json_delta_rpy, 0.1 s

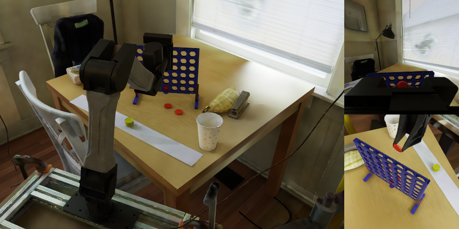R 559 47 233, 97 22 9, 22 -98 -2, 28. Camera -405 -364 726, 75 30 -59, 37 -93 0

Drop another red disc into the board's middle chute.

{"arm": {"position": {"x": 4.9, "y": 1.1, "z": -1.4}, "grip": 0.17}}
